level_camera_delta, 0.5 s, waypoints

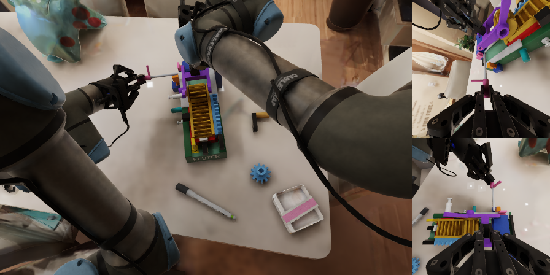R -87 587 552, -43 90 -5, -11 1 99, 15. L -268 633 557, 50 48 72, 5 82 -57, 16. Camera 758, -7 88 46, 100 8 0

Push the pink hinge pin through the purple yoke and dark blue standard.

R501509500500500500485 L500500500500500500485
